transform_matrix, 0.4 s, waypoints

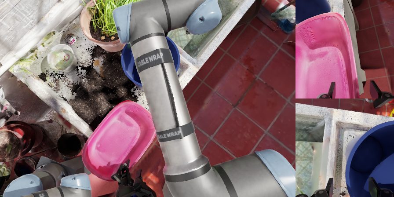R 665 62 246, -11 1 -99, -97 22 11, 57. L 194 10 128, 58 14 -80, -34 -85 -39, 56. Camera 319 1 960, 15 6 -99, 36 -93 0
right matrix: -0.219 -0.970 -0.110 0.665 -0.976 0.219 0.012 0.062 0.013 0.110 -0.994 0.246; gripper: 0.057
left matrix: 0.739 -0.341 0.581 0.194 -0.503 -0.853 0.139 0.010 0.448 -0.395 -0.802 0.128; gripper: 0.056

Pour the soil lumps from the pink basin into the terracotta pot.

right matrix: -0.219 -0.970 -0.109 0.666 -0.976 0.219 0.012 0.062 0.013 0.109 -0.994 0.259; gripper: 0.060
left matrix: 0.739 -0.342 0.580 0.191 -0.504 -0.852 0.140 0.009 0.447 -0.396 -0.802 0.142; gripper: 0.060
